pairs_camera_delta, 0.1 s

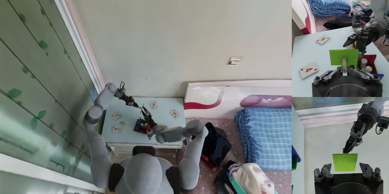R -28 109 1393, -53 -77 35, 18 -50 -85, 75. L -71 88 1394, 73 54 42, -29 80 -53, 10. Camera 1396, -2 -56 -83

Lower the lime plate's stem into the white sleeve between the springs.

R: position x=-3 y=+1 z=+1 rotation rx=+0.1 ry=-0.3 rz=+0.2 grip=-30 | L: position x=+0 y=+0 z=+0 rotation rx=+0.0 ry=+0.0 rz=-0.1 grip=-10
